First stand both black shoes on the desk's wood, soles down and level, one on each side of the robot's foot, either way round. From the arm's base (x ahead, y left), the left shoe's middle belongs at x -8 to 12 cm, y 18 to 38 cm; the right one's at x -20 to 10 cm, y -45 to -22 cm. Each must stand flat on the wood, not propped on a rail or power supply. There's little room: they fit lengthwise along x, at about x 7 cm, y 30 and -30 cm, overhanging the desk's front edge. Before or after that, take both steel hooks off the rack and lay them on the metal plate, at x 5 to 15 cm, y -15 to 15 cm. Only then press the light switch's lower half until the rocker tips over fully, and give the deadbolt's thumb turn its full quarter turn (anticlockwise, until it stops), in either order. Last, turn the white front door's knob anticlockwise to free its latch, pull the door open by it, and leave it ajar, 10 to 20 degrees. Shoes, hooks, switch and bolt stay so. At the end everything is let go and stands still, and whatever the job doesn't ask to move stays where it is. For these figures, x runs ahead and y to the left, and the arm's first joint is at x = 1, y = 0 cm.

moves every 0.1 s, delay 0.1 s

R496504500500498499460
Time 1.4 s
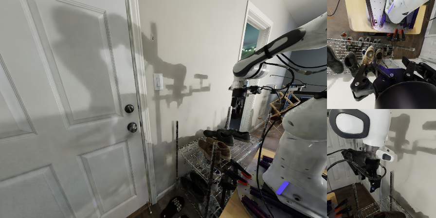C516 R620563403485597480421476444087e647462303

R491508499500496498460
R480518499501490497460
R470526499502485495460
R456539498503479492469
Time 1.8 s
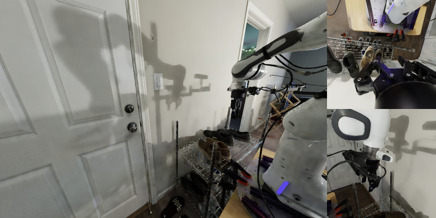C516 R618565402487597479423476440061e646462305

R448548498503474490478
R441556497503470488487
R439560498503468487500
R438563499503467487500
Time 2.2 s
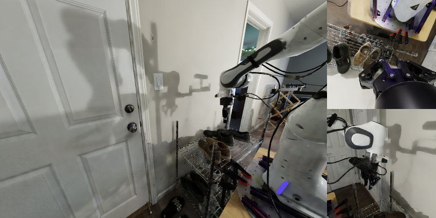C516 R601578400500598480438484423034e641459315

R438563500503466487500
R438563501503466487500
R436562503503466486500
R434562506503466486500
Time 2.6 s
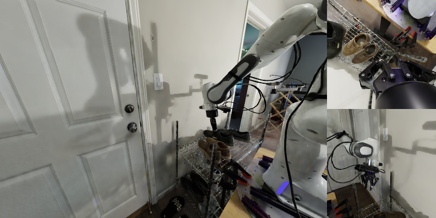C516 R585594397515598485462492408035e628457329

R431562507503467487500
R429564507503468487500
R428565507503469487500
R432567506504471486500
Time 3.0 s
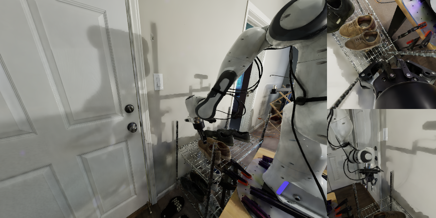C516 R564613396532595498500498400035e602464345

R436569506505473486500
R447572505506476485500
R456574504507480484500
R470576504508484481500
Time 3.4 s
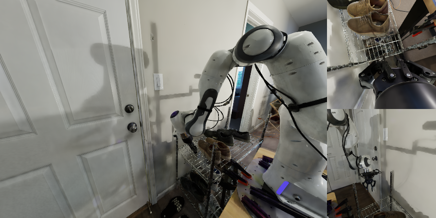C516 R549630395542590510526499403035e582476352

R479577504509487480500
R485576505511489479500
R488575506512490480500
R489566508512491482500
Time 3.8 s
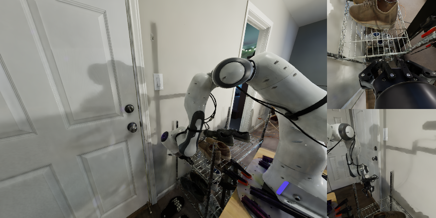C516 R543654391556579523541497409035e561499353

R489558508511492485500
R489542510509494489500
R489528511508496492500
R490513512507498495500
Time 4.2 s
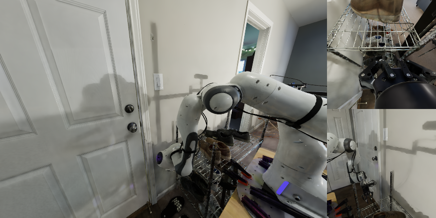C516 R542671390564569532547497412035e551519349

R491503512505499497500
R492498510505499498500
R494495509504499498500
R496495507503499498500
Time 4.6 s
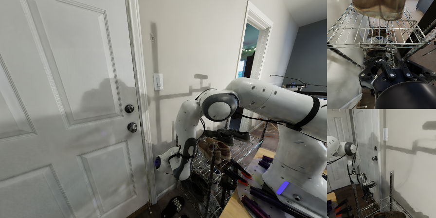C516 R541675391566566535548498412035e549526348

R497496506503499499500
R497497504503499499500
R498498503
hold
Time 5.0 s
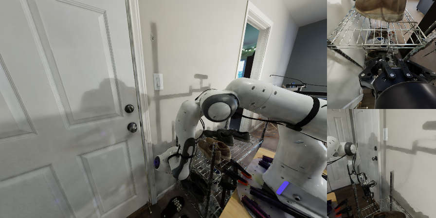C516 R540674393567565536549499413035e549526348

hold
hold
hold
hold
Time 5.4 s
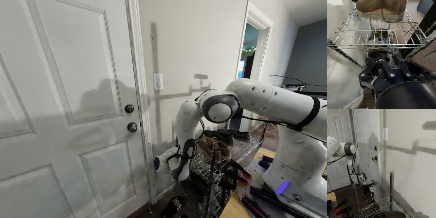C516 R540674393567564538549500413035e549527347

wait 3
R504503501
R508506503
R515512506
R521517509
R524521510
R525524510
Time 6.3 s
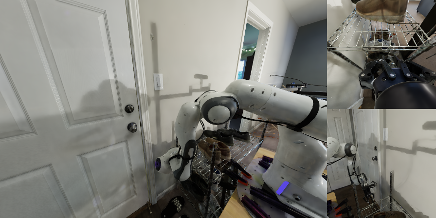C516 R543676395568562539549500413035e549529348

R521521508498500502500
R516517506498500503500
R509511502498500503500
R504507499498501503500
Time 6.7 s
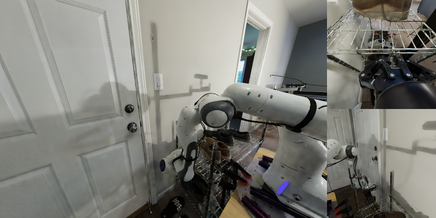C516 R549681399568562539549500413035e549532350

R502504498498501503500
R501503497498501503500
R501503497497501502465
R502503497497501502465
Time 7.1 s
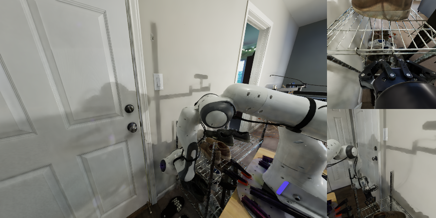C516 R550682399568562539549500413033e549533350

R502502497498501502468
R502501497498500501478
R502500497498500501486
R501498497499500500493
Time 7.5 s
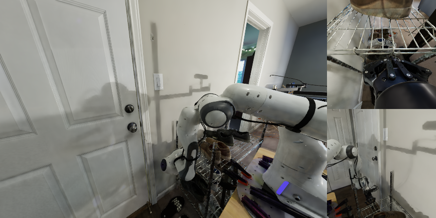C516 R550683399567564538549500413006e549533351

R501498497499500500494
R501498498499500500494
R500498499
R500498500
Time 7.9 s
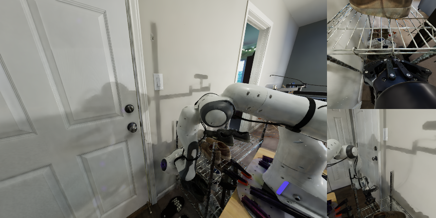C516 R550683398567564537549500413006e549532351

hold
hold
hold
R498497500499499502494
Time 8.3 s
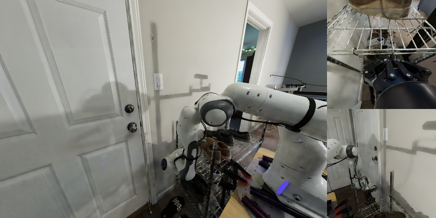C516 R550683398567565537549500413006e550531351

R497495499498499504494
R495490498495500508494
R494485497493500511494
R493479496492501513494
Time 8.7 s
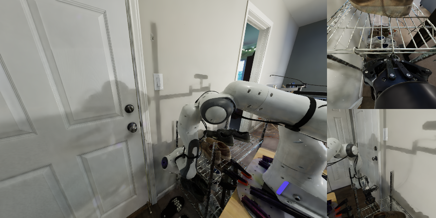C516 R549682398564568536549500413006e550530352

R493474494492501513494
R491467491494500510494
R489463488495500507494
R489466488497500504494
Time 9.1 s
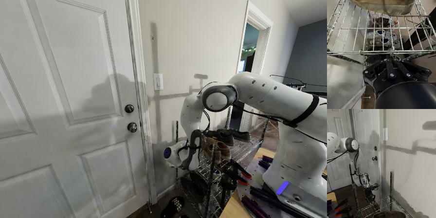C516 R546676397554579530549500413006e554518355

R489471489498500503494
R495482492
R499491496
R502498498
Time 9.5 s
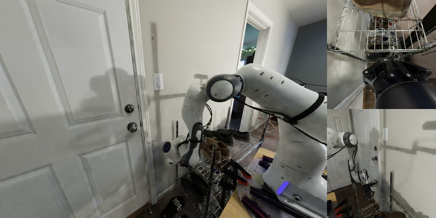C516 R542668394551581529550500413006e556509355

R502501499
hold
hold
hold
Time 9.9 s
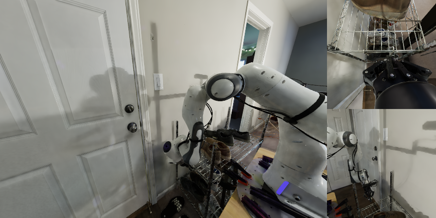C516 R543667394551581529550500413006e557508354

hold
R502494500499503501494
R503487500499505502494
R509467501497509506494
R514450500495513510494
R526433500491514513494
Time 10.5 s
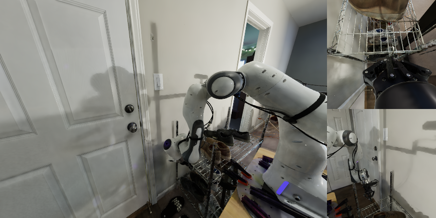C516 R543664394550583525545500411006e560504356

R536421500487513515494
R552422501481505515494
R564427502477497514494
R572437502474488513494
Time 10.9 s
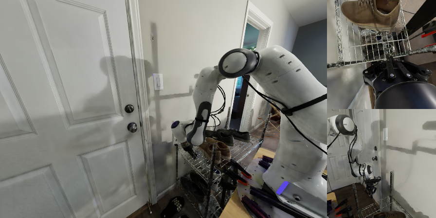C516 R550648397542590510535494407006e573488360

R555456499480489510494
R552463499480486510494
R533475495486488508494
R539473497482486508494
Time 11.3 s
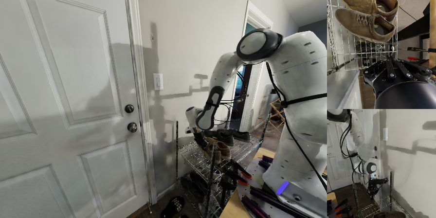C516 R570632400532594492545477414006e596473362

R530478497486489506494
R543470501481486507494
R553467494477486508494
R562463486472486509494
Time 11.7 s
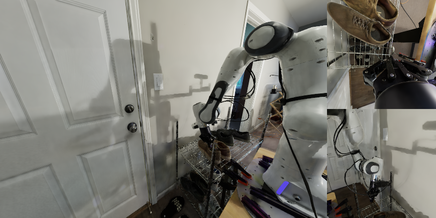C516 R584626401527594477560465428006e606468360

R562466468471492509494
R559471453470497508494
R554477437471502507494
R551482429471505506494
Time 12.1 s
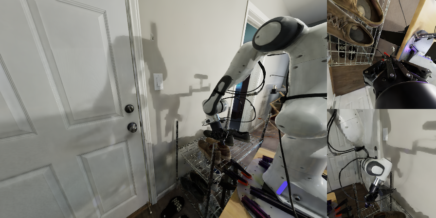C516 R601618394523586455568453444006e614465357

R548485426472507505494
R546487427473508504494
R538495432478507503494
R530504437482506503494
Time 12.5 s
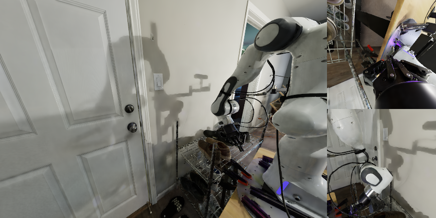C516 R618614372516570430568441456006e619464357

R519515447488504502494
R511523455493502501494
R506526469497501500494
R504526478
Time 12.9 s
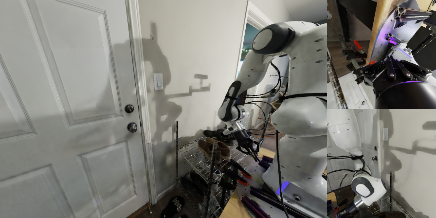C516 R625616354510559420567437462006e621465360

R502520489
R501515496
R501510500
R500506502
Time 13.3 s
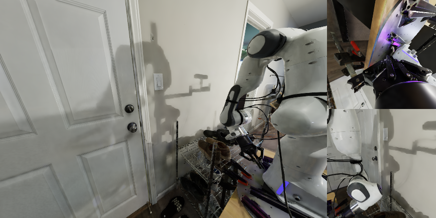C516 R626622348510558419567436462006e621468365

R500504503
R500504504
R500504504500500500522
R500504503500500500522
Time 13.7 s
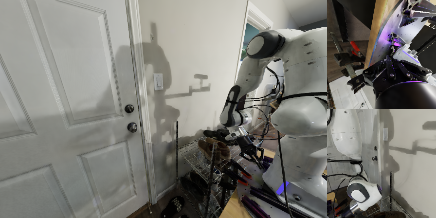C516 R626622348510558419567436462006e621468366

R500503503500500500521
R500503503500500500512
R500502503
R499501502
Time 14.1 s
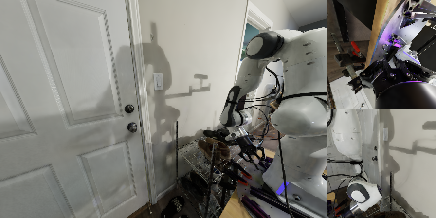C516 R626623348510558419567436462028e621469367

hold
hold
hold
hold
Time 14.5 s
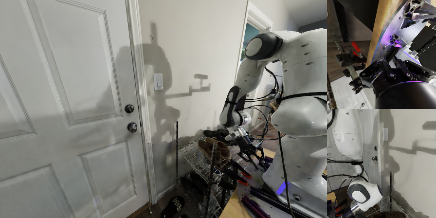C516 R626623349510558419567436462028e620469368

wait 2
R500496502
R500492505
R499484513
R497475519
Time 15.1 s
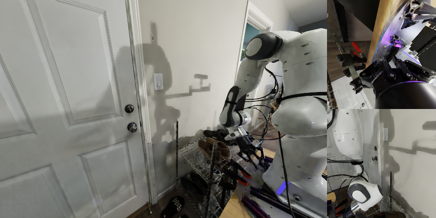C516 R626623349510559420567436462028e620469368

R491468532503499500506
R485464542507498499506
R475467553513496499505
R466472559517495497500
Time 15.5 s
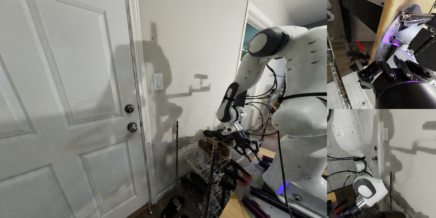C516 R625619357510560421567437461034e620467364

R457480565521494496500
R451487568524494495500
R447495569527494495500
R445500569528495494500
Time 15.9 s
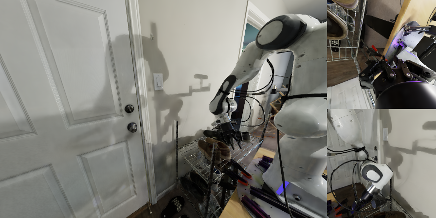C516 R611613380517577438570446453035e617463355

R443505562528498493500
R441509556529500491500
R436516545529505490500
R430522536528509489500
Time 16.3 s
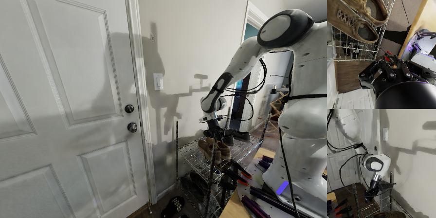C516 R592614398522590463569459440035e612464353

R423527527528513488500
R418531522528515488500
R415533520528517489500
R413534520529518489500
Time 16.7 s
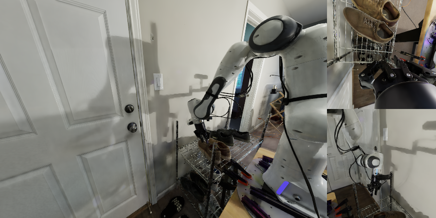C516 R569620405529595486557471423035e602468357

R419538522528517489500
R425542524528515488500
R440550523525511486500
R450556523523507484500
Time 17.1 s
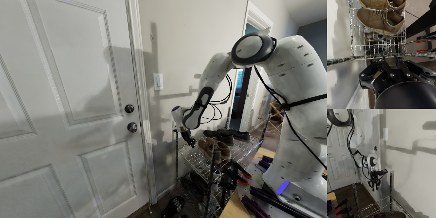C516 R547628406536593504544487411035e586477360

R464566522520502482500
R473574521518498480500
R481578520516494480500
R484579519515493480500
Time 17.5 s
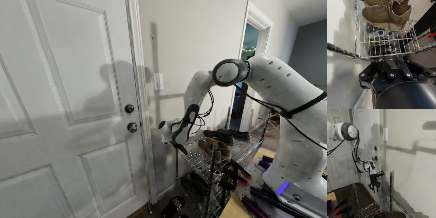C516 R534647408552583520541496409035e565499361

R486570519513493482500
R486561518512494484500
R488544518511495489500
R489531517509496492500
